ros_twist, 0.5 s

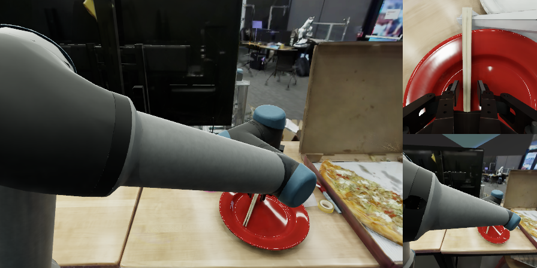R 563 -252 34, 12 -2 -99, -12 -99 0, 28. Camera 29 -256 525, 82 30 -48, 35 -94 2

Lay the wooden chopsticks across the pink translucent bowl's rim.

twist: {linear: {x: 0.000, y: 0.000, z: -0.001}, angular: {x: 0.00, y: 0.01, z: 0.00}}
gripper: {position: 0.000}
